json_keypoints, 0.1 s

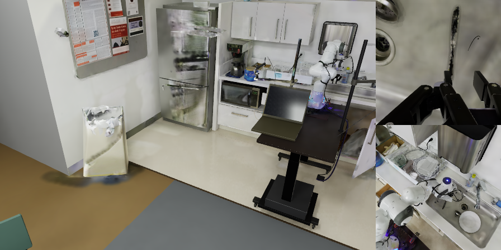R 671 -100 68, 7 -1 -100, -33 94 -3, 34. Camera -3036 -241 1180, 76 45 -46, 51 -86 0
{"arm": {"points": [662.2, -99.3, 188.2, 680.0, -125.8, 69.3, 661.8, -74.5, 67.6]}}

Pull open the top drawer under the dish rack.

{"arm": {"points": [684.2, -118.1, 156.1, 702.6, -140.2, 36.5, 685.1, -89.2, 36.5]}}
